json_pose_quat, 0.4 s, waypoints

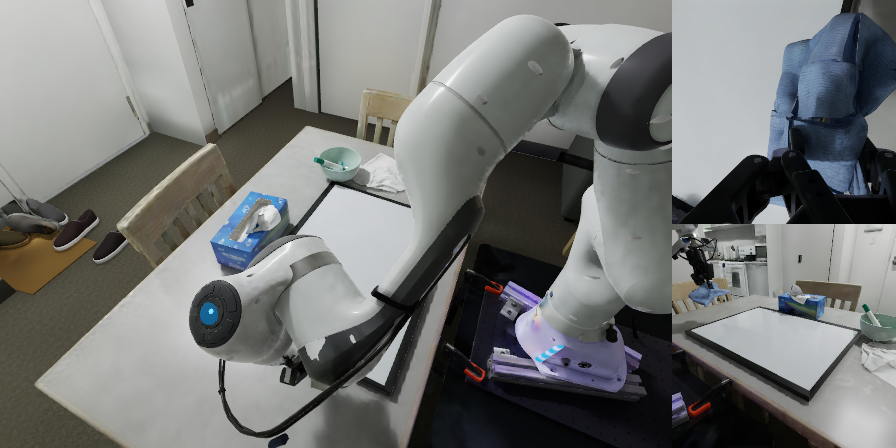R 434 300 158, -9 -42 -90, -17 90 -40, 41. Camera 259 565 799, 31 -63 -71, -90 -44 0
{"arm": {"position": [0.434, 0.300, 0.158], "rotation": [0.061, 0.076, -0.972, 0.213], "gripper": 0.041}}

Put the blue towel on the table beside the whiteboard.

{"arm": {"position": [0.442, 0.404, 0.091], "rotation": [0.069, 0.054, -0.971, 0.220], "gripper": 0.001}}
